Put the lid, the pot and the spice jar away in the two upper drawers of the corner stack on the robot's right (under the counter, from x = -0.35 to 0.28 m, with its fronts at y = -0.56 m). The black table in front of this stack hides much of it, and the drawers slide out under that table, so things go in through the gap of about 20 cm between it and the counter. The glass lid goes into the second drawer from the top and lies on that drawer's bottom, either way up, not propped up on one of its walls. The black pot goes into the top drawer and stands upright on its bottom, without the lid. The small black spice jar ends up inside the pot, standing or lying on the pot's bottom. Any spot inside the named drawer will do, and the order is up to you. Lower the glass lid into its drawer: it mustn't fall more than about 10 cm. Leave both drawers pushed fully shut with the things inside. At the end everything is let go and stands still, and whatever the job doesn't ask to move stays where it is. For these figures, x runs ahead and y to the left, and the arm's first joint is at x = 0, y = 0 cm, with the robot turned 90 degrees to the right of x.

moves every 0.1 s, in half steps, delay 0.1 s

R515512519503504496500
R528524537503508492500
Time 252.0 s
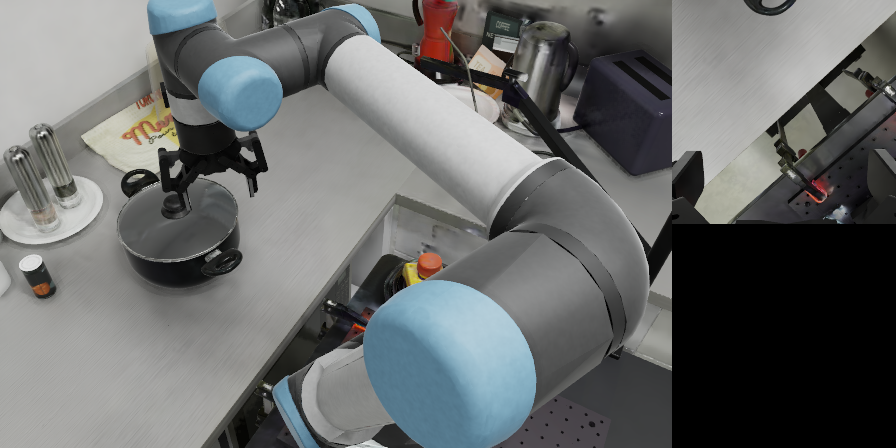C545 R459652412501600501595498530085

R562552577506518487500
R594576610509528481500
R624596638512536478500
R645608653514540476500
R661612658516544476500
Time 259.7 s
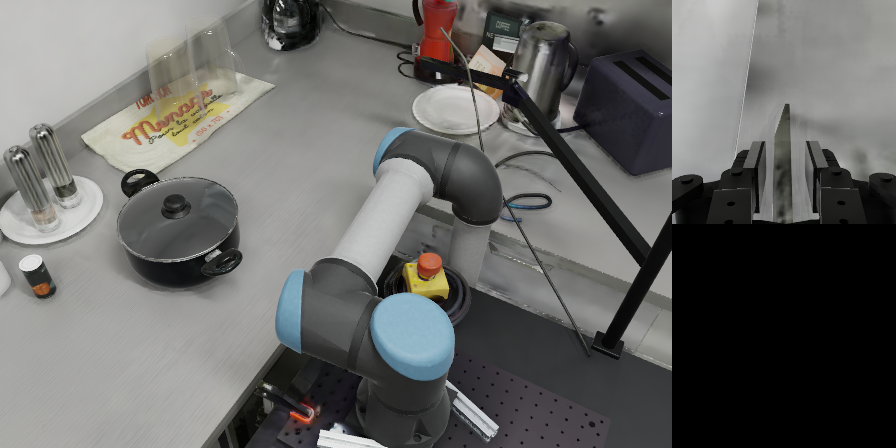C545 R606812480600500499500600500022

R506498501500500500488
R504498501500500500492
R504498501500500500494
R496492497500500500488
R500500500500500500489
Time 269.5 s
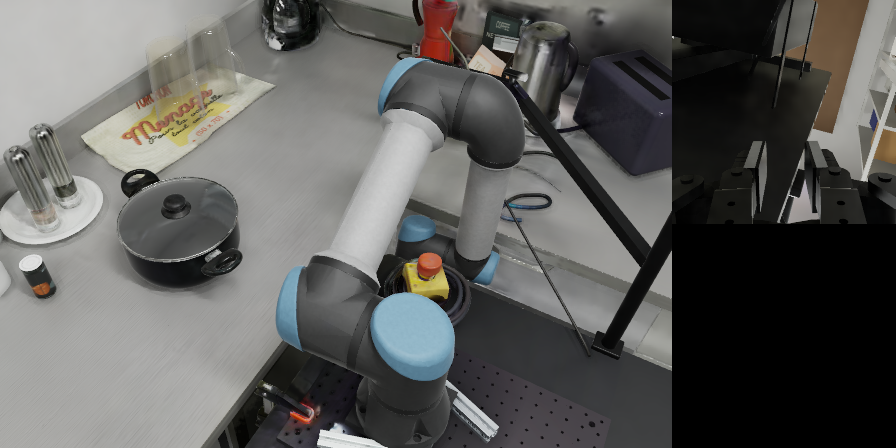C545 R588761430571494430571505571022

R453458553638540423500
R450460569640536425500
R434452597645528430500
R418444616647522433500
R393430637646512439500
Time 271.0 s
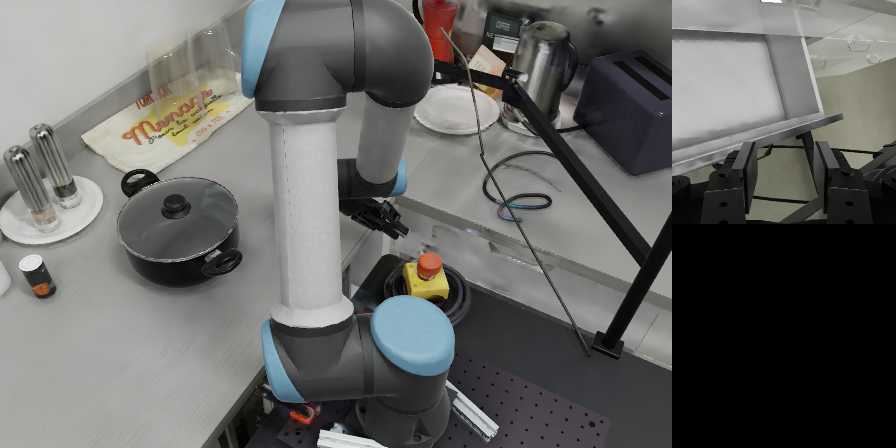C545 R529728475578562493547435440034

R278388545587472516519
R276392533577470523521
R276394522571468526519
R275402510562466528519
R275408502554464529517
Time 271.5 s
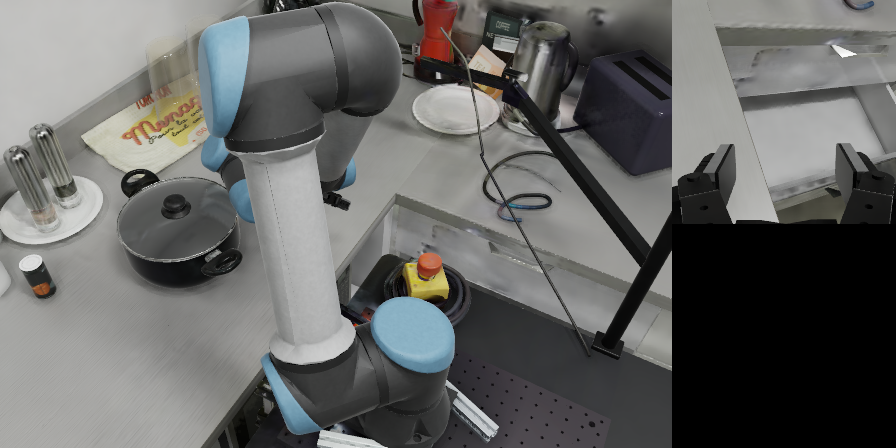C545 R495713480570565531562467429060

R271414489546460530512
R268418481538456528510
R264426468530450527500
R261432459524446526500
R261442447517442523500
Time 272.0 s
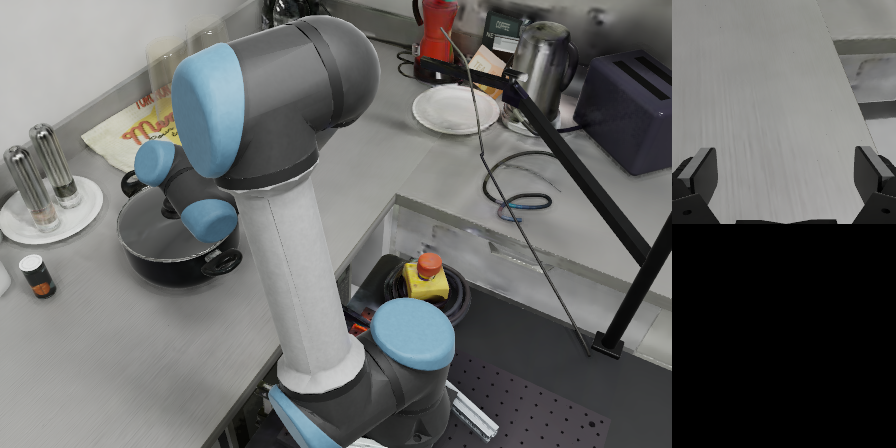C545 R461702478550564558580491440072

R261448439511438518500
R278460434506440513500
R292468432505442509500
R333476443503452507500
R370482453501462504500
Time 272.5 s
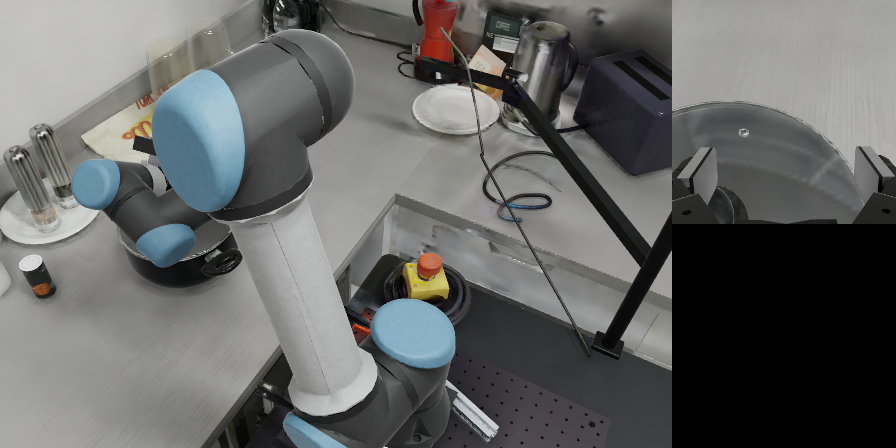C545 R428696468526565572594499467072

R414486470502474502500
R448490481500484502500
R471492491500492502500
R484492497
R490494500
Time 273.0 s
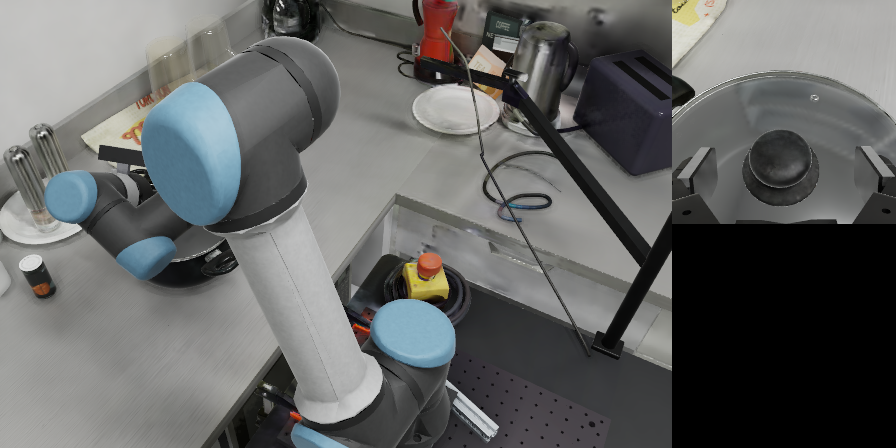C545 R418695464517565574597500477072

R493494503
R495494503
R498496502
hold
hold
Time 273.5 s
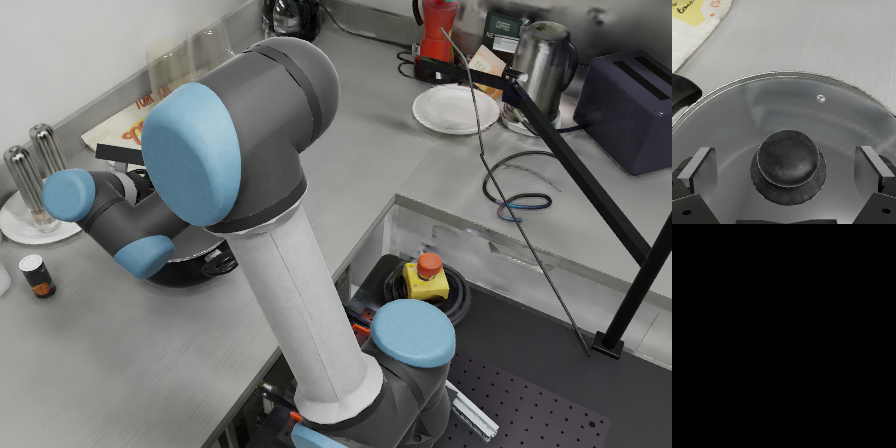C545 R417695464517565574598500478072

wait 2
R504518511
R507536521
R511562534
R515582545
R515582543
R516576539
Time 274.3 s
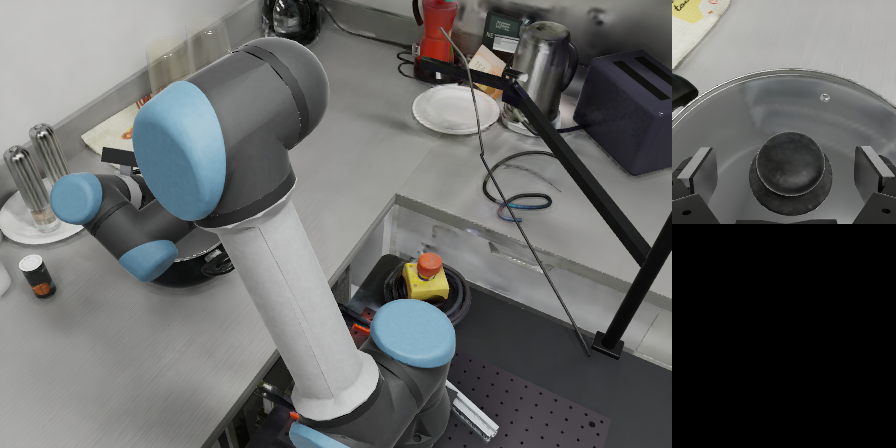C545 R418701469516565574598501478072

R512556526
R510538516
R507526509500500498460
R505518505500500498460
R506512503500500498460
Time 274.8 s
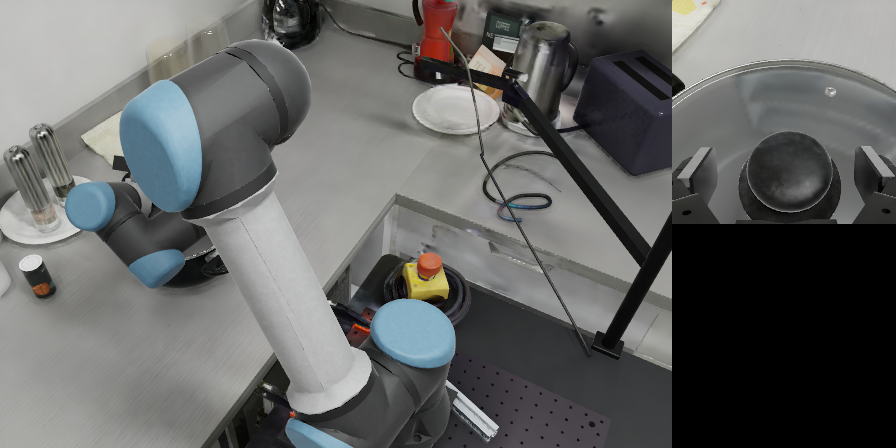C545 R419708472516565575598501478072

R504508503
R504506501500500500460
R504504501500500500460
R502504498500500500460
R502504498500500500460
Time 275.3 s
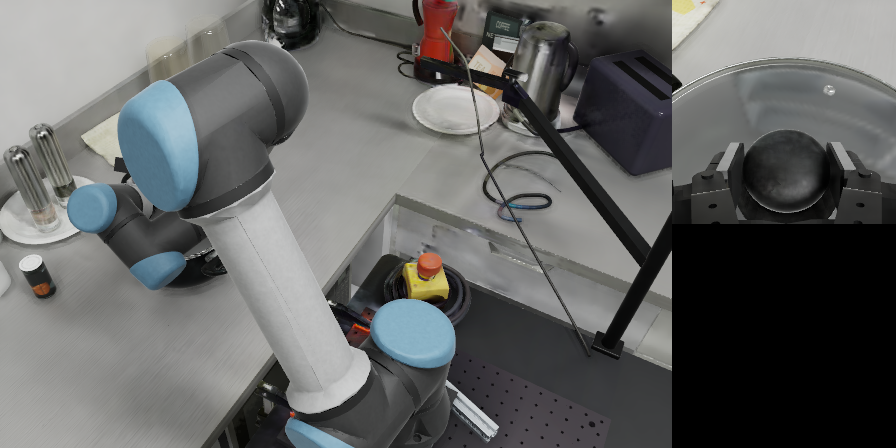C545 R419708473516564575598501478043

R502504498498500500460
R502504498
R502504498
R502504498
R502504498
R502504498
R502504498
R502484498
R500462498
R525438508498508500490
R548414518498516500490
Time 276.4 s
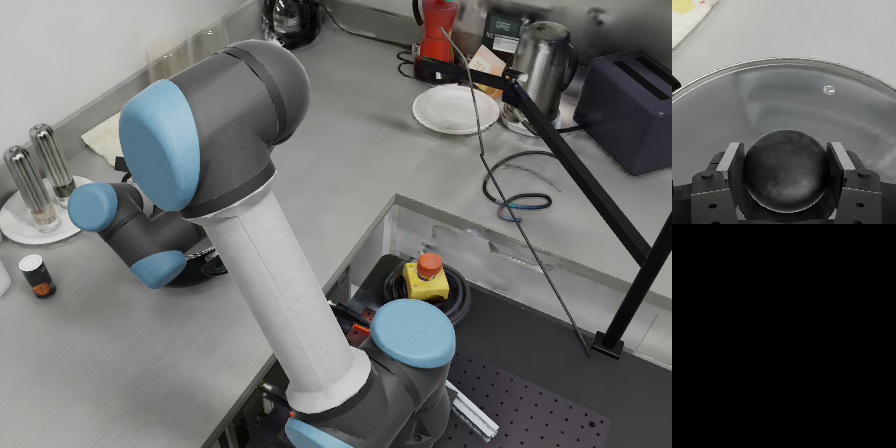C545 R420707473517565574598500478043

R593406537494532499490
R633404552492544499490
R670422562488554498490
R694438568487562496490
R710458566485566495490
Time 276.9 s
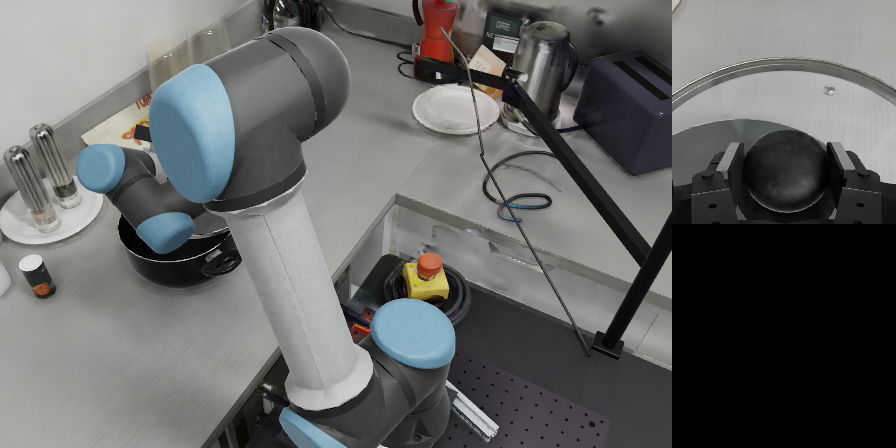C545 R437695479532568566591497459043

R721476562485568495490
R726490557483570495490
R727500551483570495490
R728510541481568493490
R727518535479564491490
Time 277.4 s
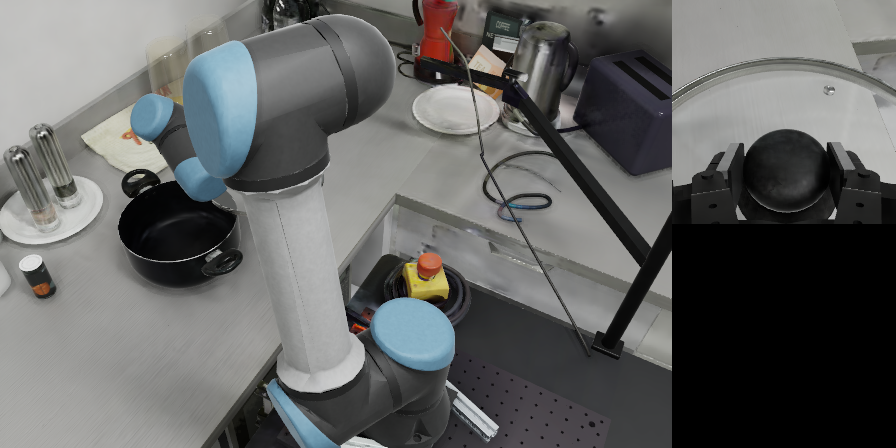C545 R471695488554572544571489430043

R727530525474558488490
R724538516468554485490
R724550506462548484490
R721558499456544483490
R706562491456538485490
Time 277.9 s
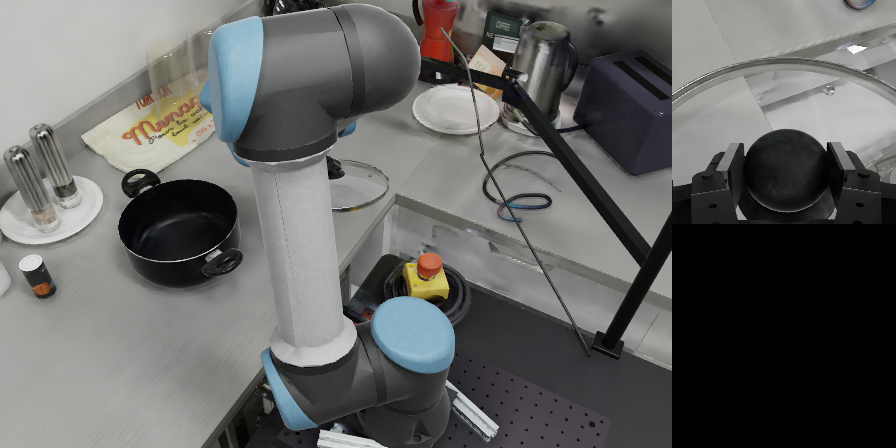C545 R505702491568572514547472416043

R690562488456532487490
R652552486463524490490
R617542489471518493490
R576526492482512497490
R545514497490506498490
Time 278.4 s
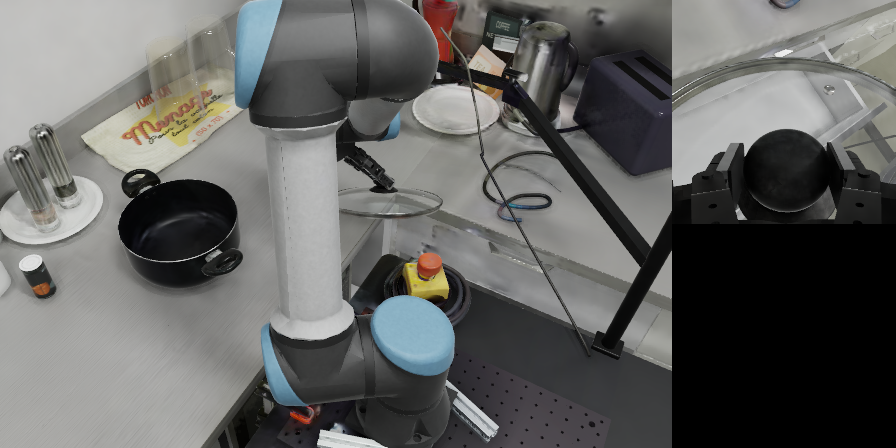C545 R529711489572568490533453418043

R524504500
R512498502
R506496503
R502496502
R502496502
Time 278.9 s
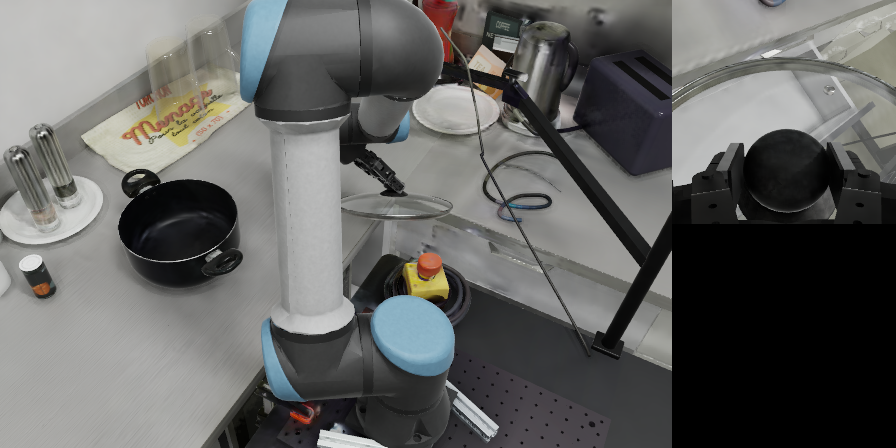C545 R532712489572568487532451419043

R500496502
R500496502
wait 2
R521510495492502497490
R544522491487504496490
R571540485479506495490
R592554481470506495490
R603568476468506497490
R607574475466508497490
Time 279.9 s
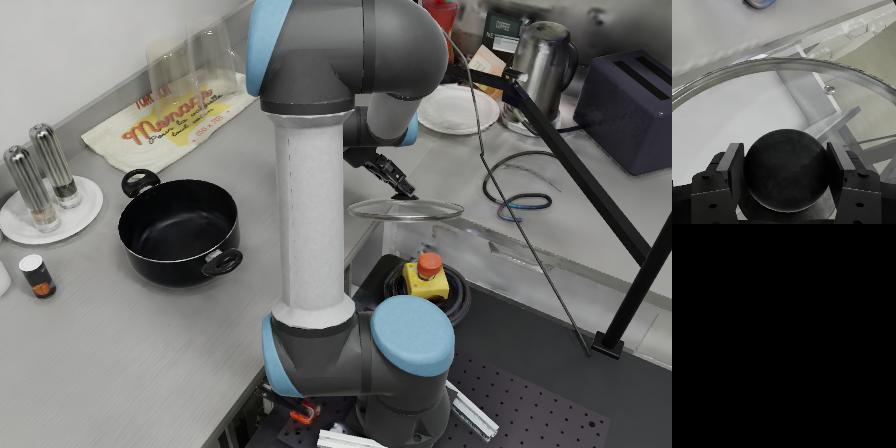C545 R541716488574565480529443423043

R608582473468508499490
R606586473467510501490
R604590472471512501490
R600594472475512502490
R598594471482514501490
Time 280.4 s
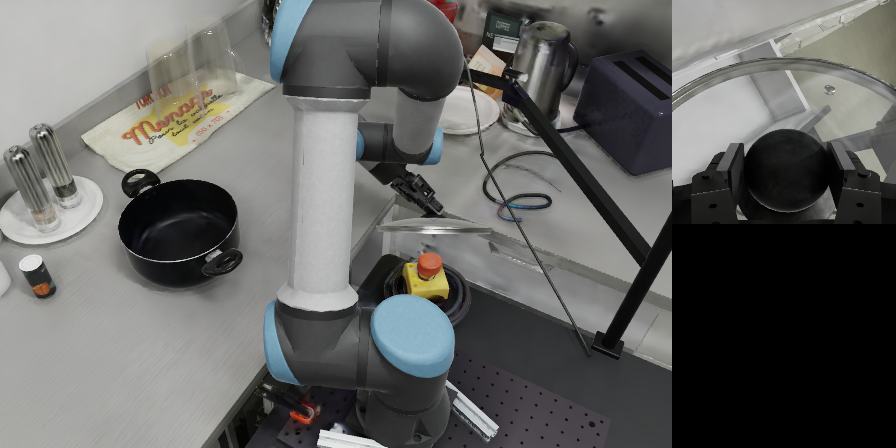C545 R557728484573560466525431432043

R596596471486516500490
R592596468492520497490
R589596466497522493490
R587596461502526490490
R584596457507530485490
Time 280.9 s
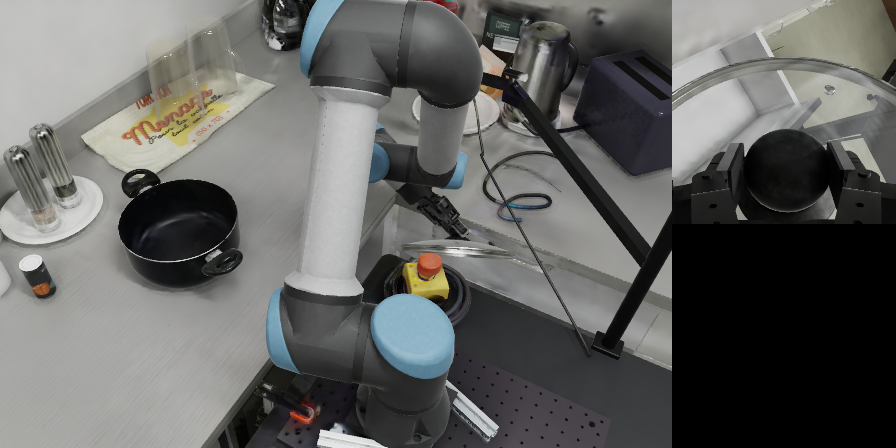C545 R571741480570557457518428433043

R579594450511532482490
R574590445512532478490
R563586437512532476490
R556580432510532473490
R548580417504530472490
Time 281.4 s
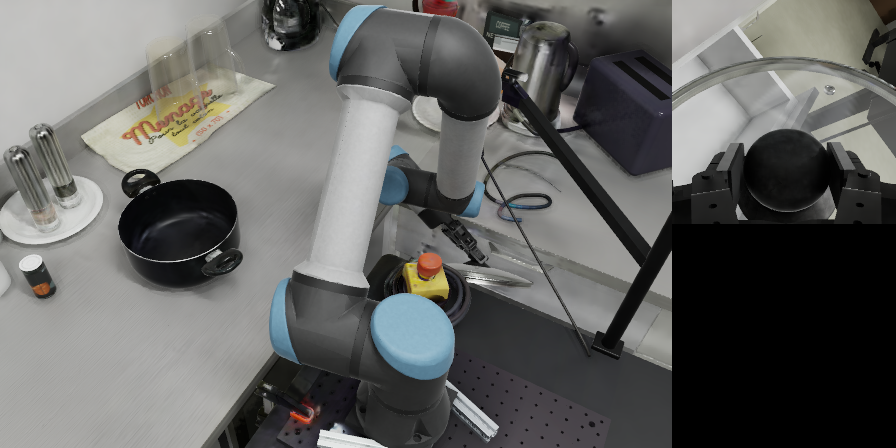C545 R582754472568552449499431428043

R544582406499528471490
R541590399490522472490
R537598395482516473490
R536612415477508478490
R534622439474502484490
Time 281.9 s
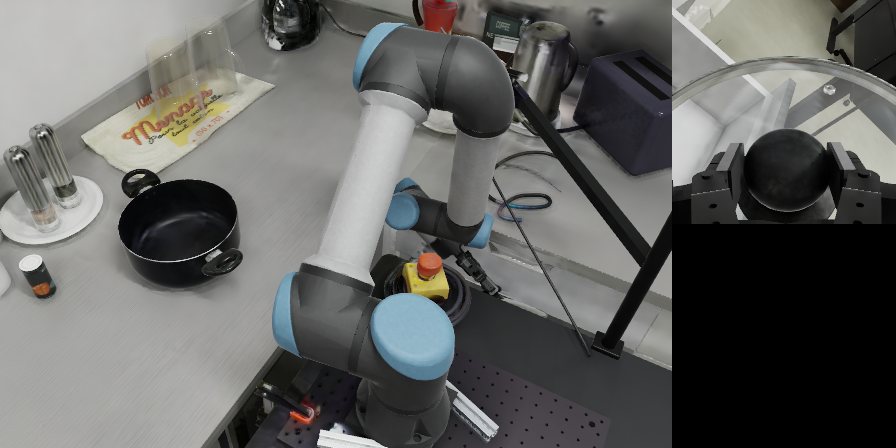C545 R589767459568541439480431431043

R532624475484496489490
R530624503493490495490
R526614528506488499490
R521602546516486503490
R515586555523484506490
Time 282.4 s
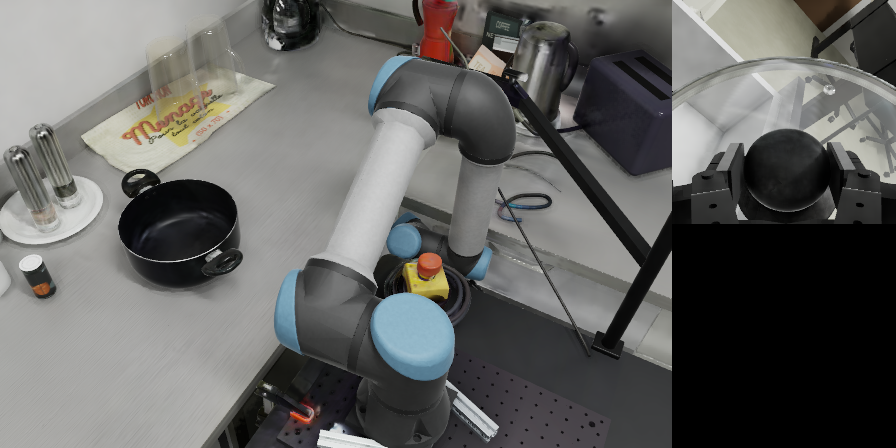C545 R594784459572535440479429433043

R512574561527482506490
R506562564529476509490
R502554565527472510490
R495550566524468512490
R491548565522464512490
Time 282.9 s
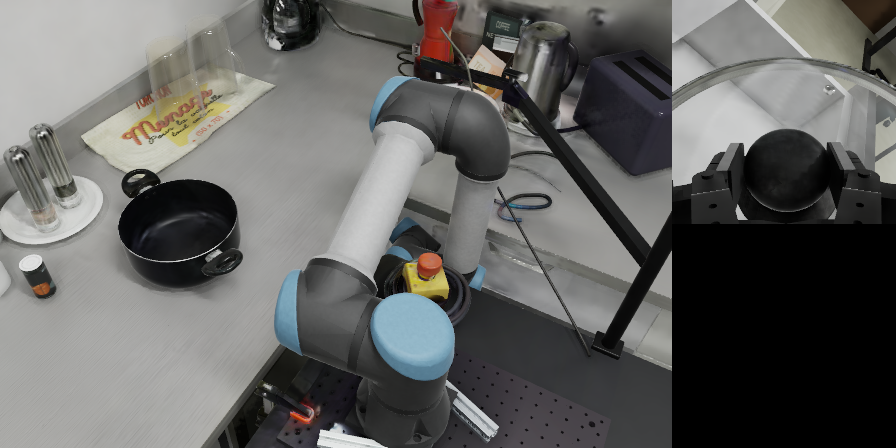C545 R596794469576546454490439422043

R487554567522460512490
R485558568521458509490
R485568566521460507490
R484576564521464505490
R483584552526478504490
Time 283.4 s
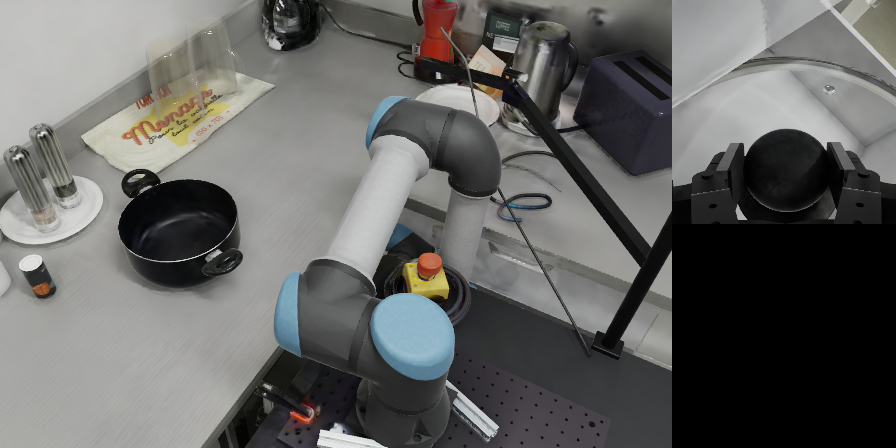C545 R595802480581554476509448415043

R485588542530492505490
R485584528536508504490
R487580518540520502490
R488570510544528503490
R491564505544534501490
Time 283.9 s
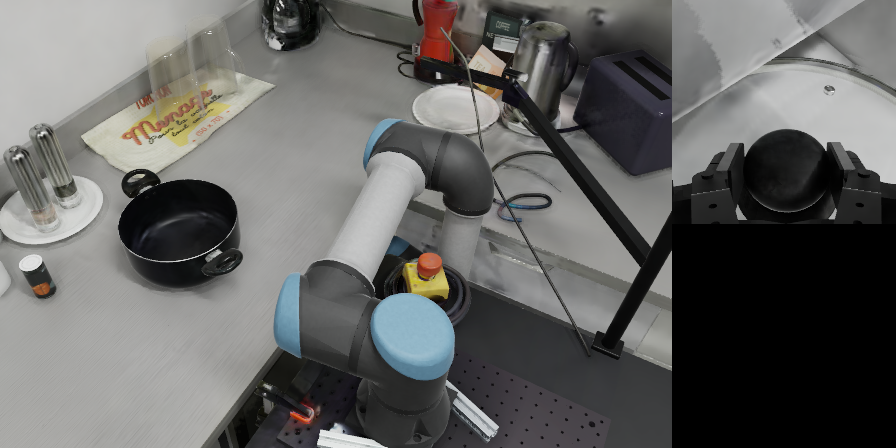C545 R593814485580558485509464407043

R492558501542538501490
R492554497538540500490
R493550495534540501490
R493546493530538501490
R493542491526536502490
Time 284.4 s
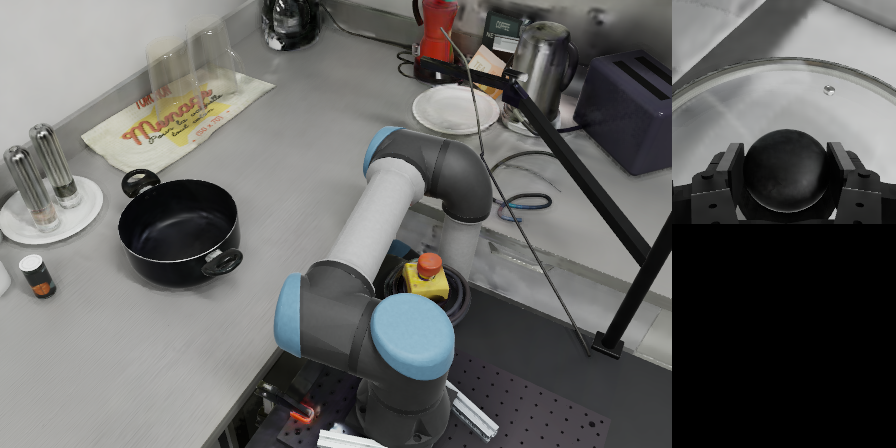C545 R592821486577562483490485402043

R493540491522532502490
R496536489520530501490
R496534489518528501490
R496530489514526500490
R496526489512524500490
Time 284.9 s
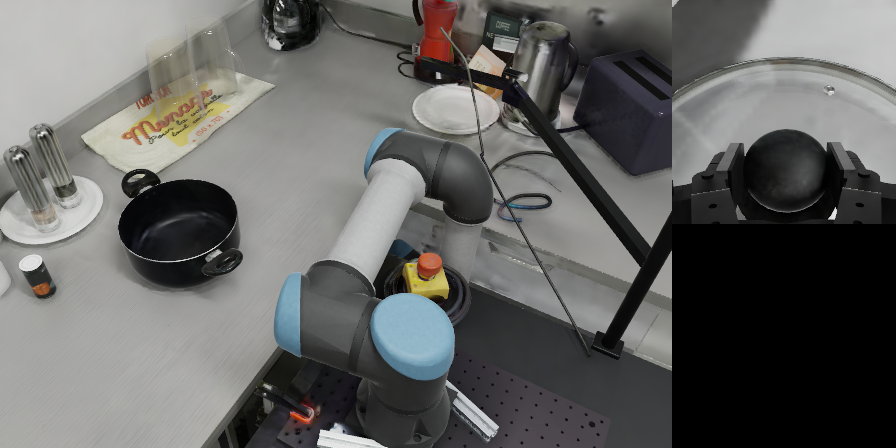C545 R592826486574564478474497403043

R495522491508518499521
R495518491506512501521
R495514493502506500521
R495510493502502500521
R497510493500502500518
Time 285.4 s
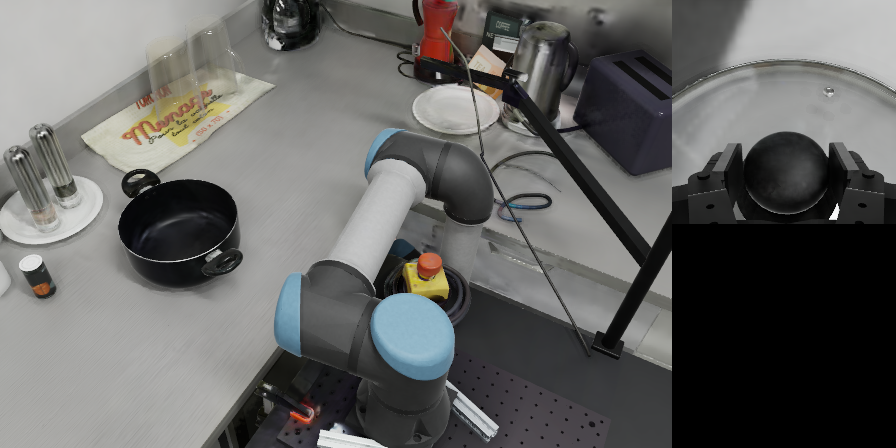C545 R592827486572565475467501406060

R497508491
R497508491
R495508491
R497506493
R497504495
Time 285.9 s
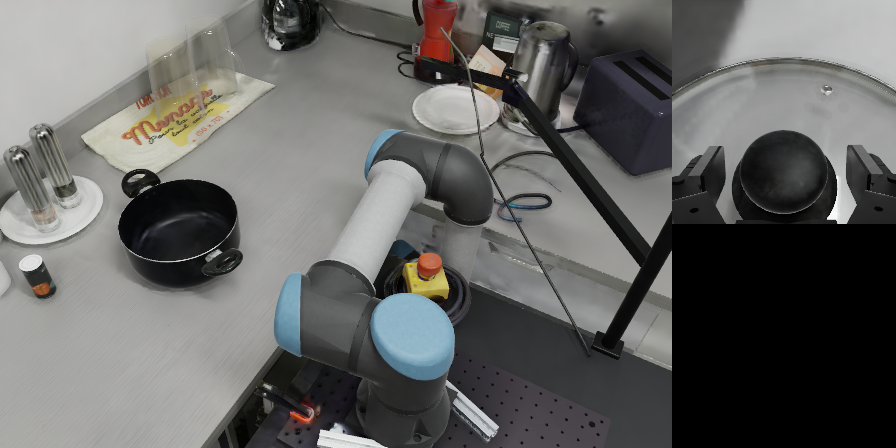C545 R592828485572565475467501406064

hold
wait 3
R507484495494498497500
R516470490489496494500
R521454481477494492500
R526442476469492491500
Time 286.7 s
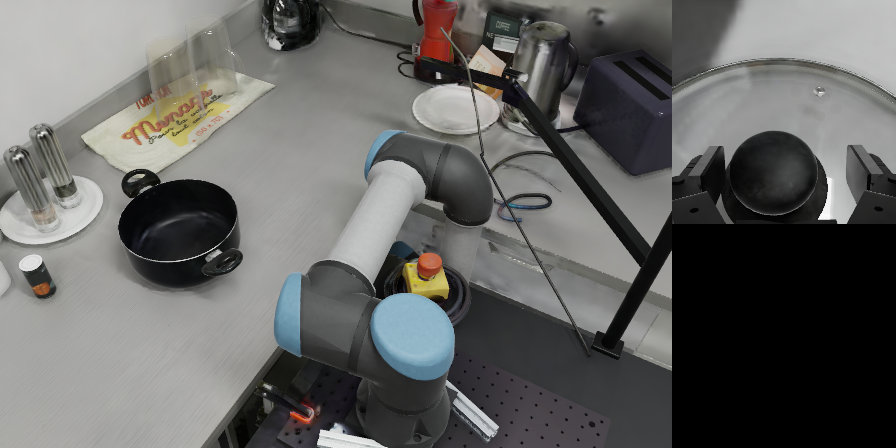C545 R592827483573563473467498405064

R524438465458492495500
R519438458452490498500
R508440449446490505500
R501442441442490511500
R486438423429492525478
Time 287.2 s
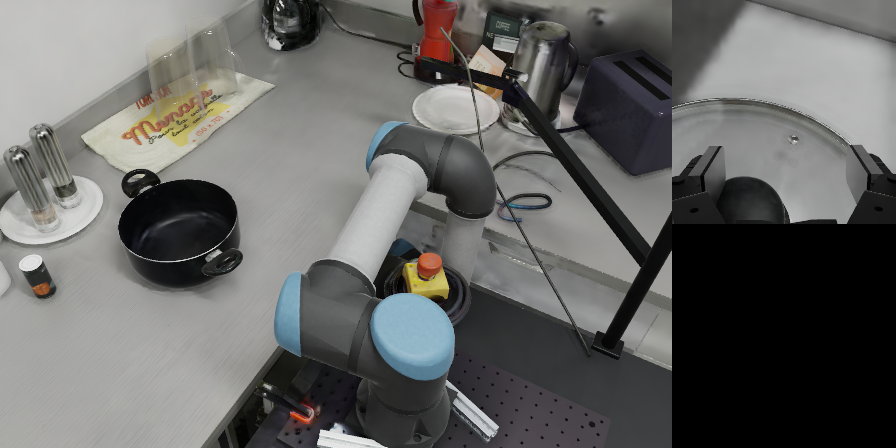C545 R594819476575555463472475407064

R473432406417492535478
R460422394401492551460
R453412387387490563460
R453402393377486571460
R455394402372484577460
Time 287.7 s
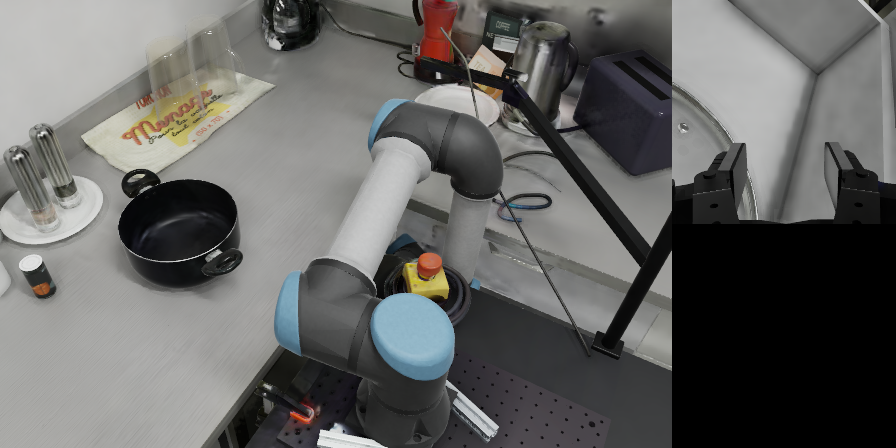C545 R589810461565547441488429431030

R463388413374480577470
R470386422376480577476
R480382434378478576485
R489382442378476576500
R498382451376472575500
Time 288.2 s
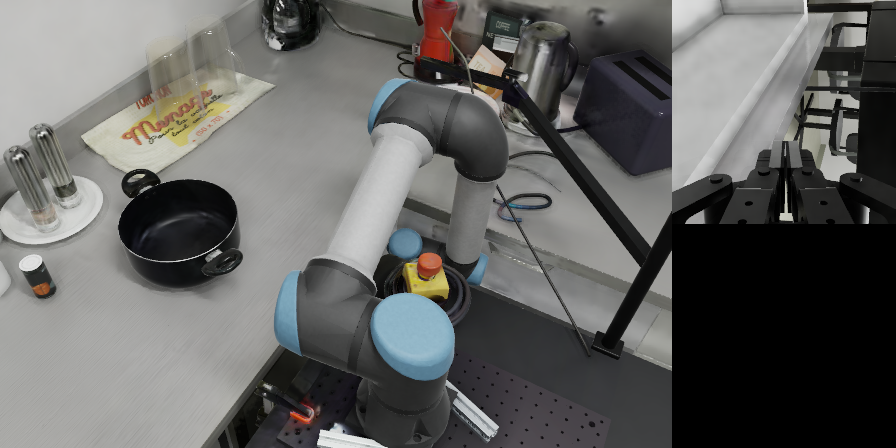C545 R583794448557525422528405490001

R505384456376470575500
R516392464374466577500
R523398469374462577499
R532416475374458579499
R536432479375454581499
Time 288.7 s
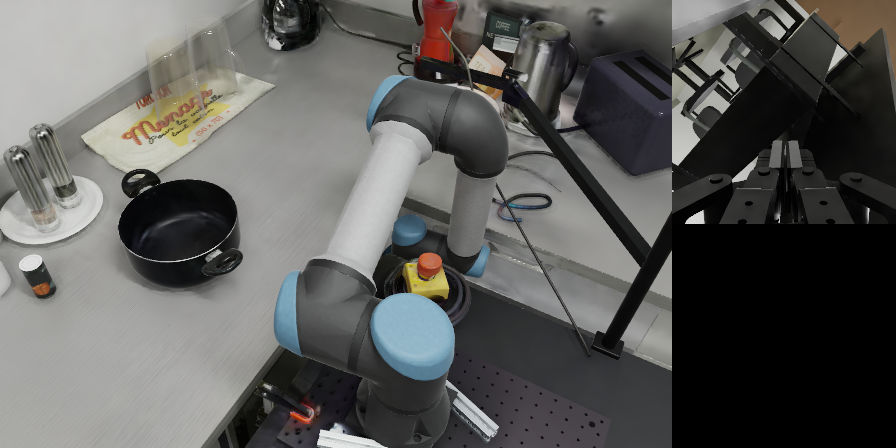C545 R585778441567498426557438553001

R537460484379448584499
R538482488385444587499
R532516489390440592499
R528544490395438596499
R512574486400438603499
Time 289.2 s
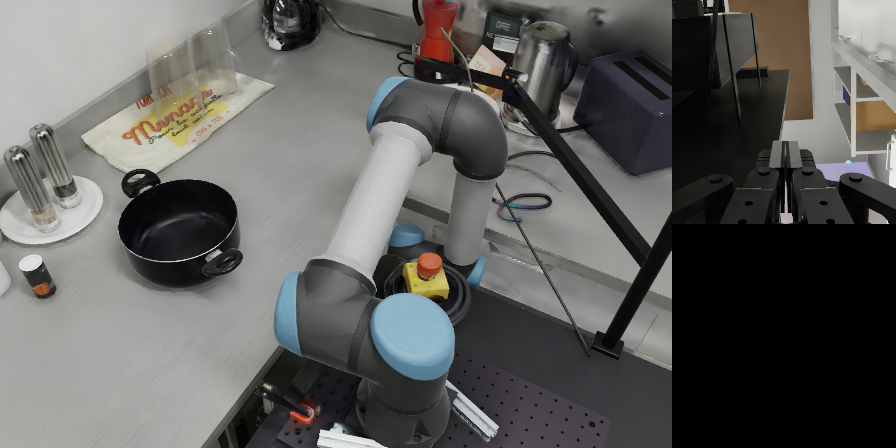C545 R590774438588494452548508587001

R499594484405440610499
R474610473406448616499
R453616464408456619499
R430614454412464615499
R413610449417470610499
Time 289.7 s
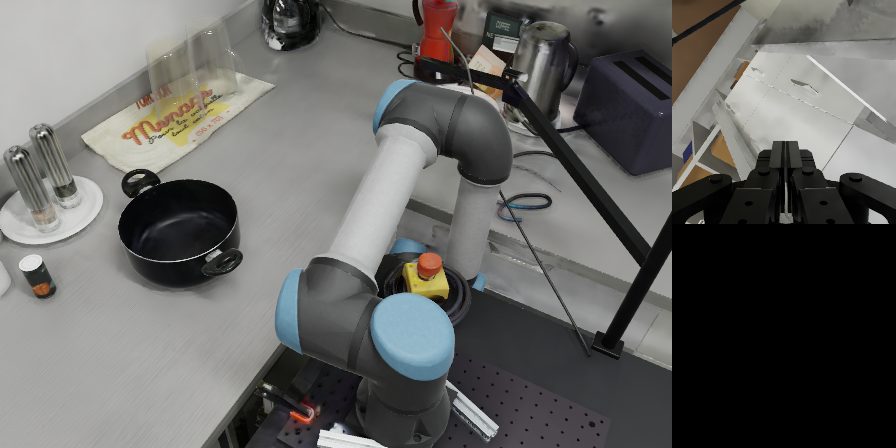C545 R588788436592530474500566575001

R386614455428472606499
R366620462438474605499
R359626497467476592499
R358628528491478580499
R379616557517482557499
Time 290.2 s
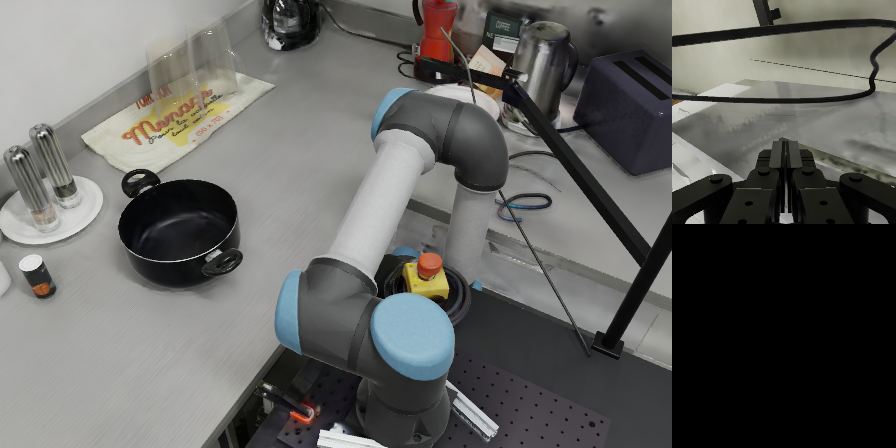C545 R571806431570565471452573549001

R400602579534486540499
R424582583541490525499
R440566581542492515499
R464548573537494508499
R481536568532496501499
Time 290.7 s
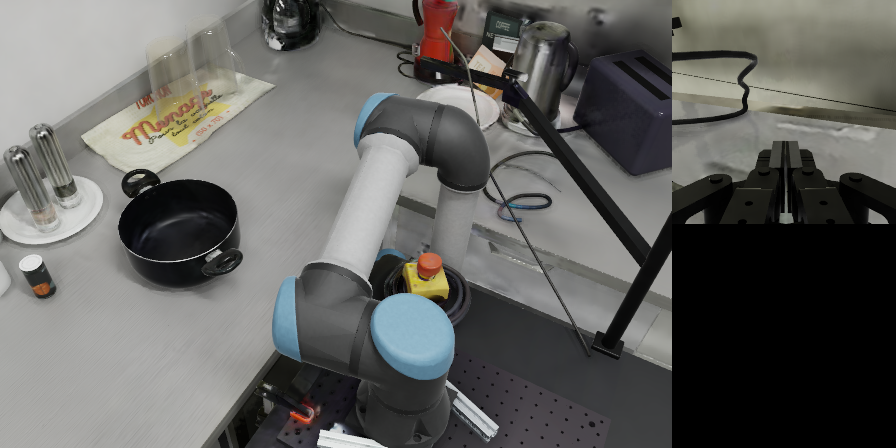C545 R558820442559580488438554556001

R500524561529498497499
R513514557525500494499
R533508572528500488499
R546504589533500485499
R564502616540500480499
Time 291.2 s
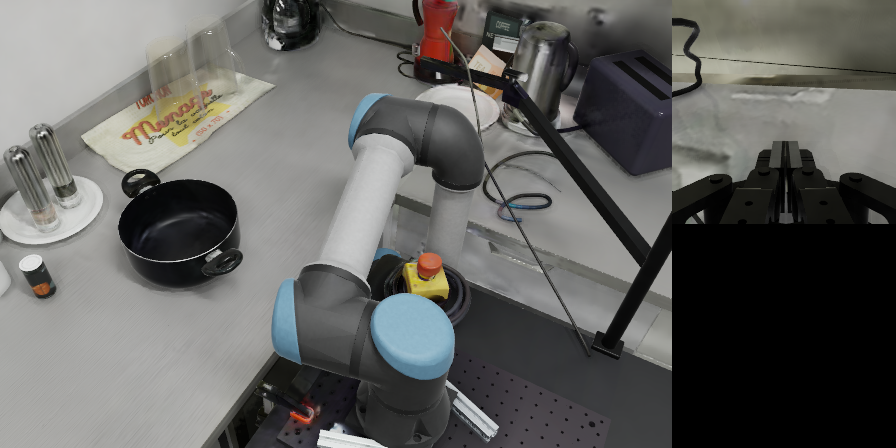C545 R558823450561579499438548563001

R577498638546500477499
R588496656549498475499
R593496665551496476499
R596494670549494475499
R598492670548494477499
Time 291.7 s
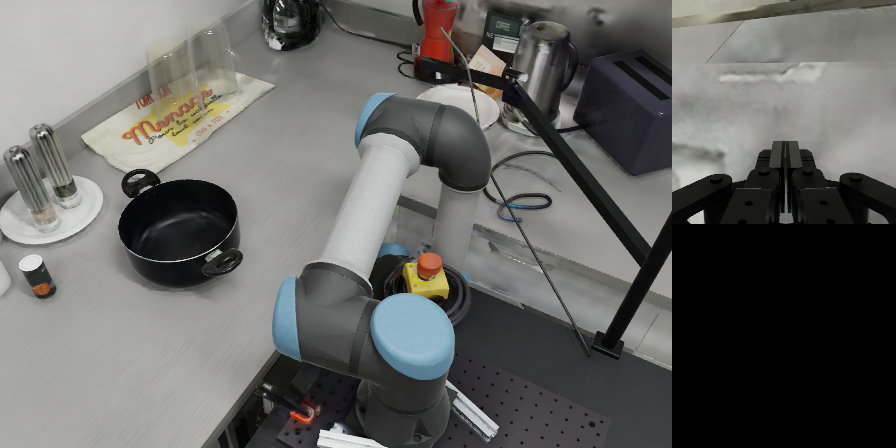C545 R570824470569570517443539572001

R590492656542494480499
R584492643537494482499
R570494619531494487499
R559494599524494488499
R545494574518496491499
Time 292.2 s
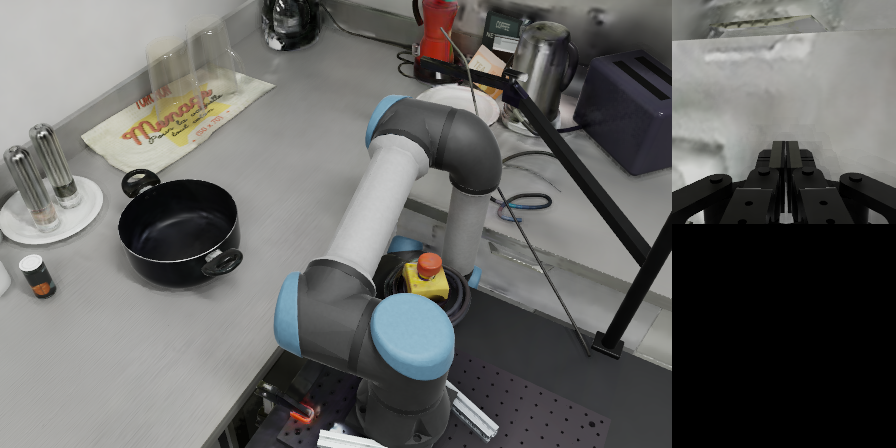C545 R581823490574559532443530577001

R533494556513496494499
R522496538509498495499
R514496525507498497499
R510498516
R508498511
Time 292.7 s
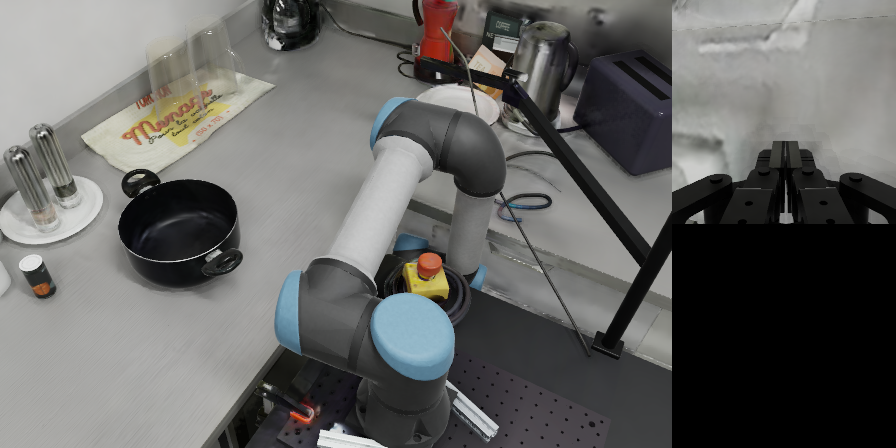C545 R585823496575556535443528577001

R500500500500500500499
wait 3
R497492483491496494499
R493484468484494487499
R493464444468488474514
R494444426455482464509
R511408419439480450522
R530380416427480438522
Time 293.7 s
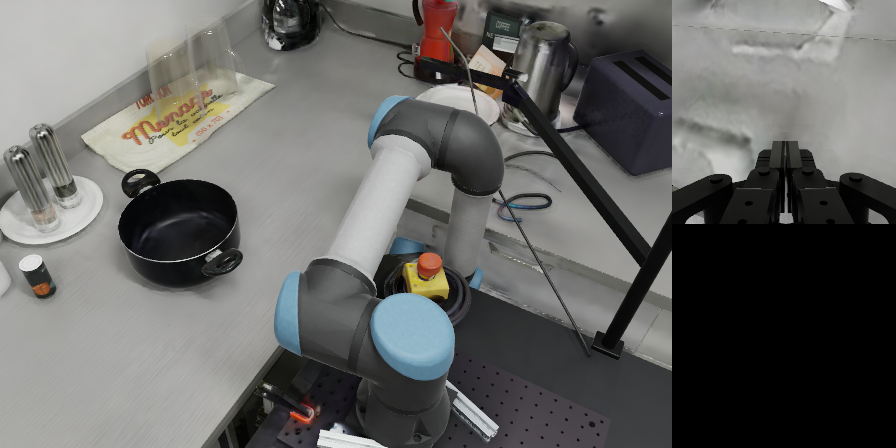C545 R584819488579553531443545568011

R558348428418486428513
R579326440415492421513
R595310453415504421500
R606302460417512424500
R600310468426518433500
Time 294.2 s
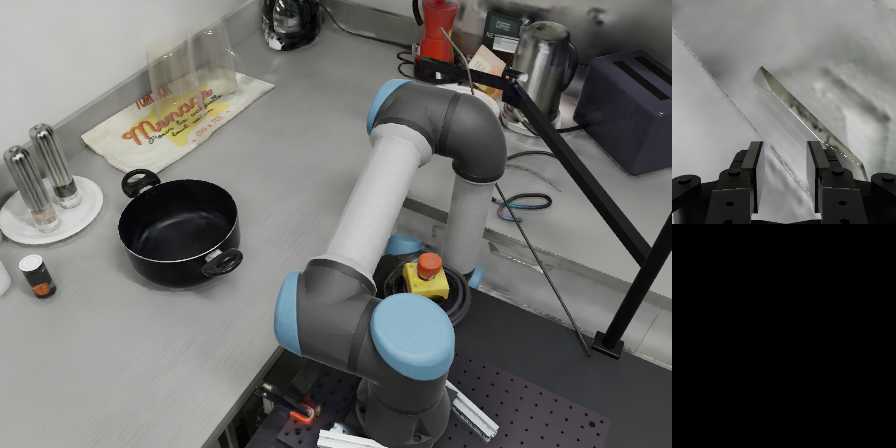C545 R594796478594529518466587536024

R592320472434522443500
R573344475447522455500
R558362477455520462500
R542386478464516472500
R530406480471510477500
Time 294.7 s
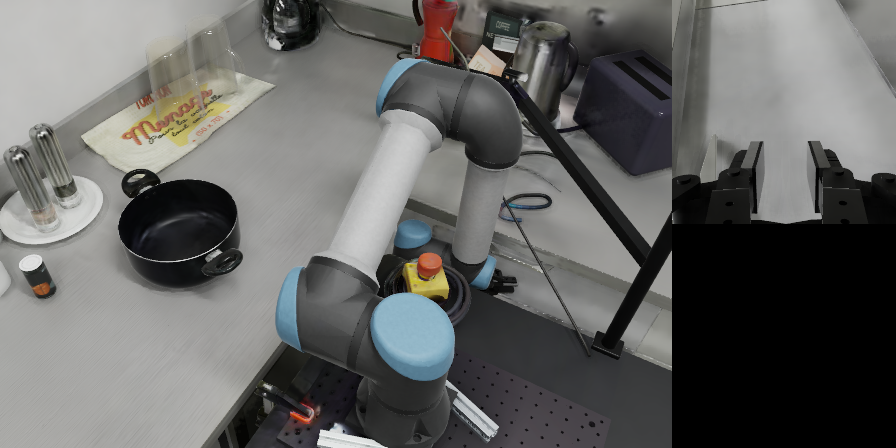C545 R605772474600506503493599509024

R518432487480506485500
R511454492487504490500
R509472497495502495500
R506482499
R506488501
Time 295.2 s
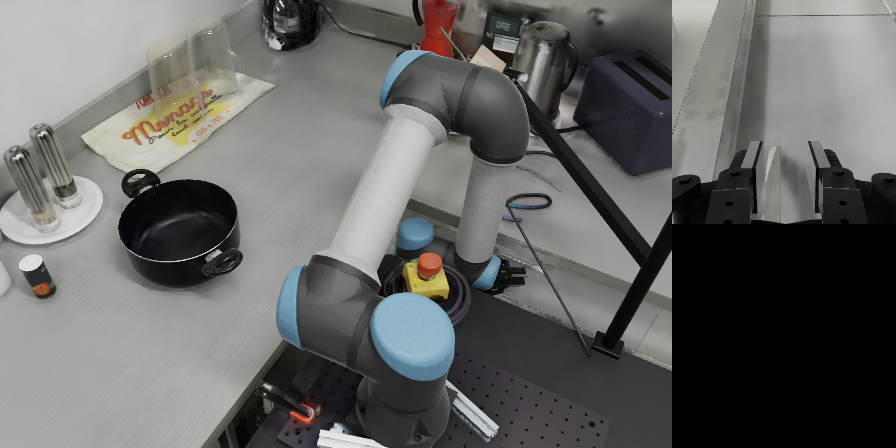C545 R607765472600501500499600500024

R504490501
R504492503
R502494502
hold
hold
